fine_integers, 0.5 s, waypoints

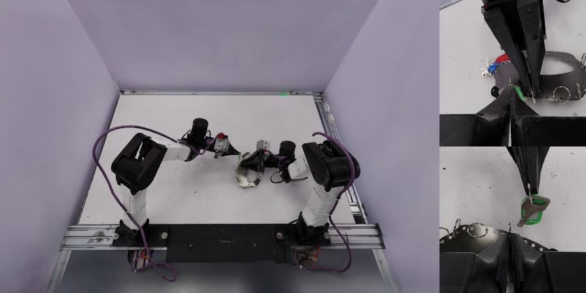R 288 -98 52, 15 98 -13, 99 -15 -1, 2. L 310 -65 107, -17 -97 -17, -94 21 -27, 2. Camera -110 11 854, 52 -1 -86, -1 -100 0
28814,-9788,5228,-14289,-12101,-12403,197,31020,-6513,10674,10112,-16143,11946,201

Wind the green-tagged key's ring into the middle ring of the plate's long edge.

28800,-9784,5234,-14279,-12104,-12398,0,30583,-5099,5118,12453,-15821,10569,0
